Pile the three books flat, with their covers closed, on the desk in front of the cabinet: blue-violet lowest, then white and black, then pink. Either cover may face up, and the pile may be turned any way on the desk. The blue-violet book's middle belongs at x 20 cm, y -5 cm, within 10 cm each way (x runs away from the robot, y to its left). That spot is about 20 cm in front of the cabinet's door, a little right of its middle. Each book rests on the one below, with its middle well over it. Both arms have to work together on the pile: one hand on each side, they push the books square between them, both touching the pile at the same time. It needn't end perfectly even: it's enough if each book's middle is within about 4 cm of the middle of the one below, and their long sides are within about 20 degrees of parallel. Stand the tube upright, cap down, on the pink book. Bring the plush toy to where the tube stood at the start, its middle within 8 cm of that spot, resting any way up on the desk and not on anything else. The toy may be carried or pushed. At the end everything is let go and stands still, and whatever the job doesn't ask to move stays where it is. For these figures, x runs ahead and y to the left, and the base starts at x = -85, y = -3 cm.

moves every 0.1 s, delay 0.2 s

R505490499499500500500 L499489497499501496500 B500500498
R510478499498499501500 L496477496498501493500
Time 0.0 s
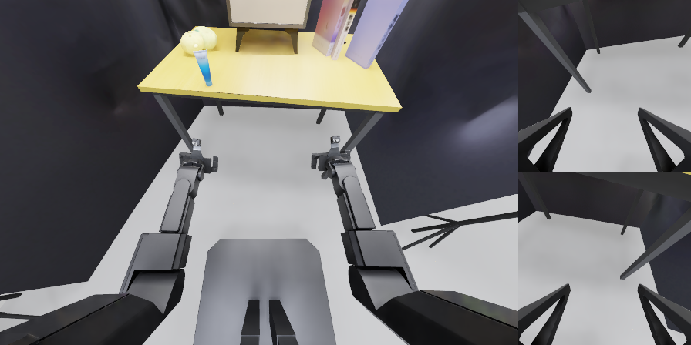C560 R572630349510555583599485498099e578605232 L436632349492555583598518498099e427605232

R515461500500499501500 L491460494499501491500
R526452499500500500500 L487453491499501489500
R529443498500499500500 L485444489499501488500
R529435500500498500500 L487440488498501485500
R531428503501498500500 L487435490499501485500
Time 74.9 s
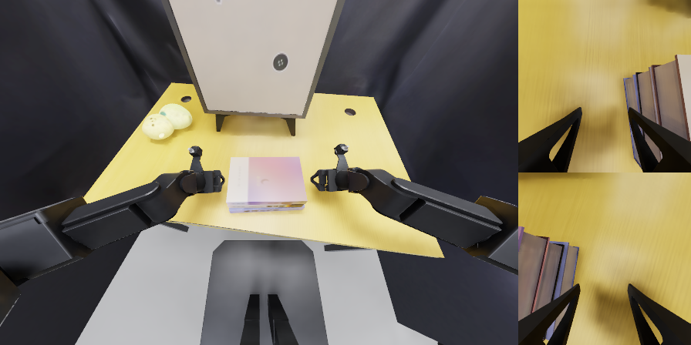C562 R555618307471584546596523519070e632562249 L461618305523584549597478493070e386566250

R507502507 L502500499
R507502507 L502500499
R507502507 L502500499
R505502505 L502500499
R503501503
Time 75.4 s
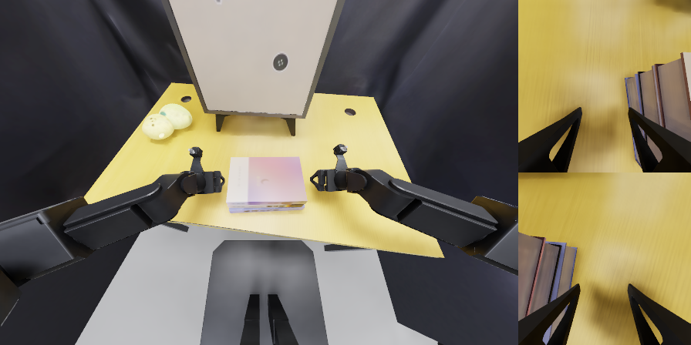C562 R556619308472584547596522518070e632562249 L461619305523584549597478493070e386567250

R502500502
R501499501
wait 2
R496499500 L503499500
R492499500 L505499500
R486498499 L510499500
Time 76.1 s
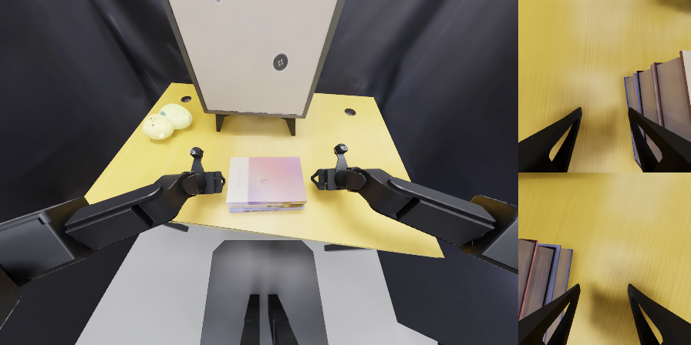C562 R557619309474584547596520517070e631563250 L461619305523584549597478493070e387567250

R484498498 L510497502
R483497498 L511496503
R483497498 L510495505
R487496498 L506493506
R488496497 L506492508
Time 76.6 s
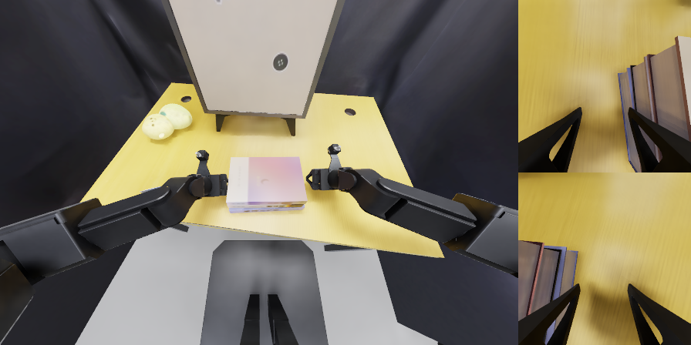C562 R551620310475584547597520516070e627566253 L465621303522585548597478494070e389570252

R489496497 L508492507
R487495498 L510492507
R488495498 L510491507
R490494498 L511492507
R489495497 L512492507
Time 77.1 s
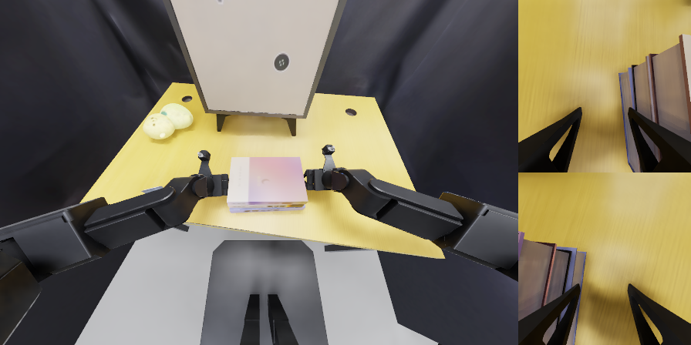C560 R550617314475584548597520515070e627565259 L469617309521585548598479494069e393567260

R489495497 L513491506
R491495497 L512492506502502499500
R491495497 L512492505502502499500
R491495497500498502500 L512492505502502498500
R491495497500498502500 L512493504501503497500
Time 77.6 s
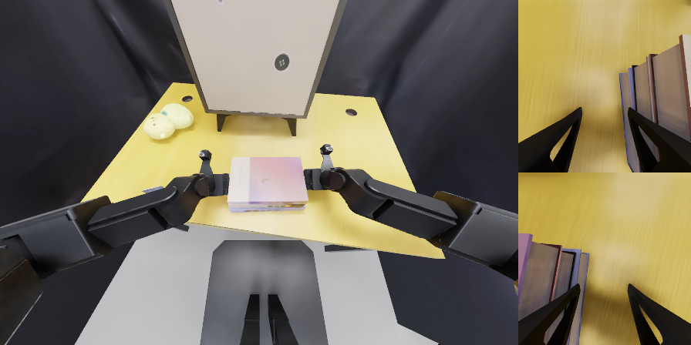C560 R550617314477585548597519514070e626566261 L469617309520586548598481495068e394568261

R491495497500498502500 L512493504501503498500
R491495497500498502500 L511492505502502498500
R492495497500498502500 L511492504502502498500
R492495497500498502500 L512492504501502497500
R492496497500498502500 L512493504501502497500
